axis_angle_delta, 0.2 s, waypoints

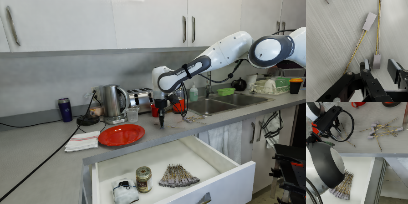R 765 -25 27, -1 0 -100, -44 90 0, 35. Camera 368 707 383, 51 -83 -24, -86 -51 -7

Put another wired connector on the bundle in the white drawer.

position: -0.2 0.0 0.0; rotation: 0.16 0.17 0.97 0.3; gripper: 3.6
